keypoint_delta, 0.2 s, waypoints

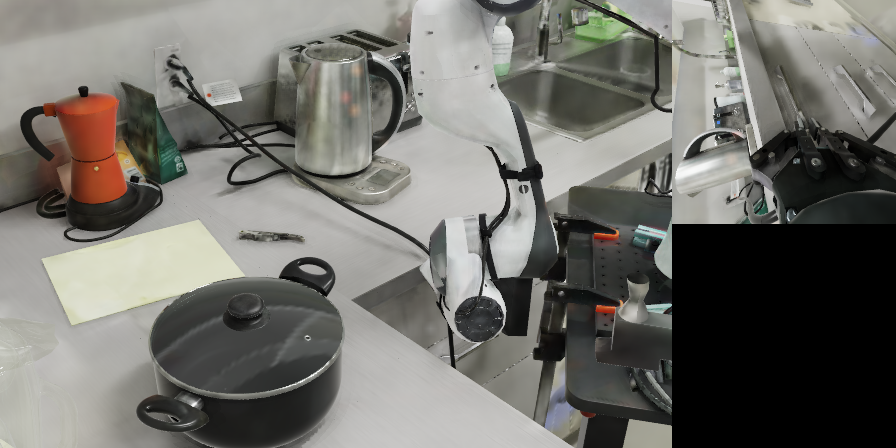R 217 824 1243, 6 41 91, -9 91 -40, 16. Camera 751, 0 50 87, 100 0 0

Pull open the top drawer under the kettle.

R504490489521532483522501493
